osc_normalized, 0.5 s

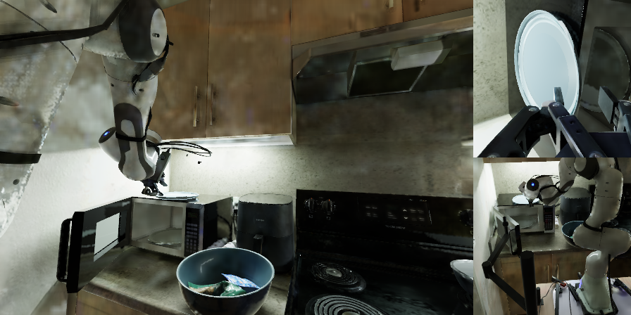R 630 321 334, 82 8 -57, -57 -8 -82, 44. Camera -44 -309 423, 92 37 7, 37 -93 2

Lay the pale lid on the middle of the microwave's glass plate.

[0.000, 0.000, 0.001, -0.006, -0.001, 0.003, 0.02]
